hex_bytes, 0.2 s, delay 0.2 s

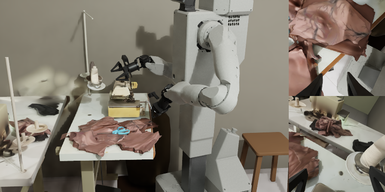R -183 594 2012, -89 33 -31, -41 -33 85, 89. L 64 779 1803, -40 84 36, 67 0 74, 35. Camera 886, 0 34 94, 100 0 0

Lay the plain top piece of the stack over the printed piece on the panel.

80080080080080080002479078E7B88248237AD874
